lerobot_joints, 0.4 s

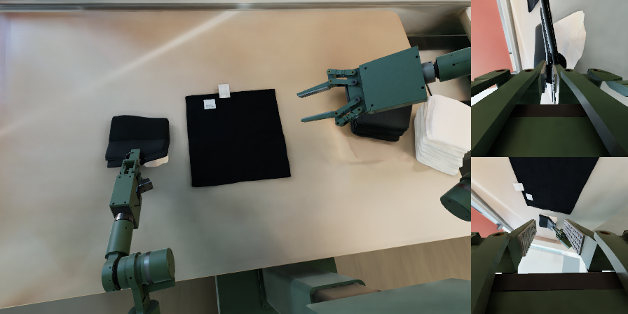R joints 156 -112 60 75 46 -95 -36, 468 56 281, 13 70 -70, -97 -4 -22, 49. L joints -61 -99 91 -136 2 48 98, 464 476 55, 85 0 -53, -53 0 -85, 9. Camera 214 308 774, 29 -15 -95, -13 -99 12
{"right_j1.pos": 155.5, "right_j2.pos": -112.0, "right_j3.pos": 60.4, "right_j4.pos": 75.5, "right_j5.pos": 46.5, "right_j6.pos": -95.0, "right_j7.pos": -35.5, "right_grip.pos": 57, "left_j1.pos": -60.7, "left_j2.pos": -98.6, "left_j3.pos": 91.0, "left_j4.pos": -135.6, "left_j5.pos": 1.8, "left_j6.pos": 48.4, "left_j7.pos": 97.7, "left_grip.pos": 10}

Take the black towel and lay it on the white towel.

{"right_j1.pos": 155.5, "right_j2.pos": -112.0, "right_j3.pos": 60.4, "right_j4.pos": 75.5, "right_j5.pos": 46.5, "right_j6.pos": -95.0, "right_j7.pos": -35.5, "right_grip.pos": 59, "left_j1.pos": -60.5, "left_j2.pos": -98.7, "left_j3.pos": 90.9, "left_j4.pos": -135.6, "left_j5.pos": 1.7, "left_j6.pos": 48.2, "left_j7.pos": 97.7, "left_grip.pos": 0}
